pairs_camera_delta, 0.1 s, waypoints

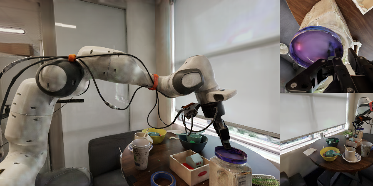R 320 191 509, 32 95 -4, 29 -6 95, 21. Camera 402, -2 -100 -6

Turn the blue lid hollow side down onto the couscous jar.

position x=-1 y=-20 z=-4 rotation rx=-0.5 ry=+0.0 rz=-0.1 grip=-1
